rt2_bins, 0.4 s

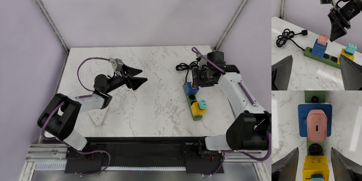R 325 -305 152, 48 5 -88, 11 -99 0, 48. L 325 5 254, 39 -89 24, -90 -32 28, 69. Camera -111 15 855, 50 3 -87, 1 -100 -3

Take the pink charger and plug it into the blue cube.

0 128 128 127 128 129 127 112 128 128 128 128 128 128 50
